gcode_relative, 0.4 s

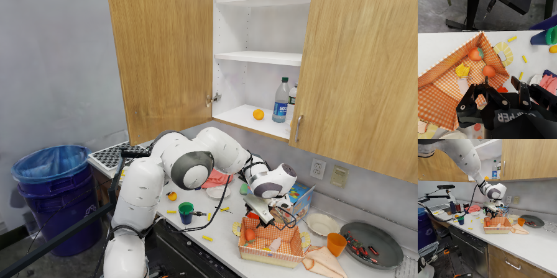R 558 52 136, -15 34 -93, -15 92 36, 68. Camera -51 -567 938, 47 78 -42, 86 -52 0

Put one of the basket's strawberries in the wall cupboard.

G91 G1 X0.2 Y0.7 Z-0.5 A-0.3 B-0.1 C0.1 S68.5
